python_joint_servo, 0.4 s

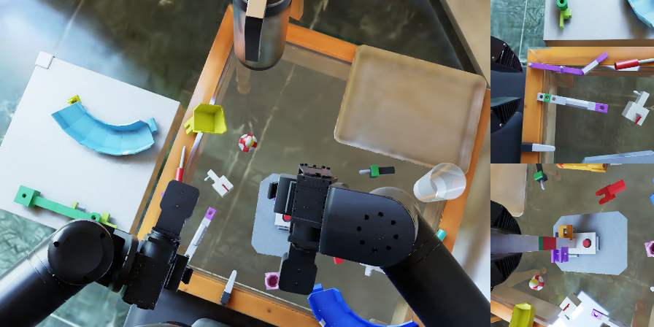R joints -22 -23 55 -98 87 -43 72, 326 -28 197, 28 5 -96, -17 99 1, 20. L joints 21 25 -23 -114 85 61 77, 133 149 144, 0 7 -100, -4 -100 -7, 29. Camera 172 16 1086, 18 6 -98, 31 -95 0
right.servo_j([-0.390, -0.406, 0.966, -1.718, 1.524, -0.751, 1.260])
right.gripper.move(0.020)
left.servo_j([0.361, 0.431, -0.406, -1.998, 1.476, 1.061, 1.343])
left.gripper.move(0.029)

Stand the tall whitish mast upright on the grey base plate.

right.servo_j([-0.389, -0.406, 0.968, -1.714, 1.527, -0.750, 1.256])
right.gripper.move(0.036)
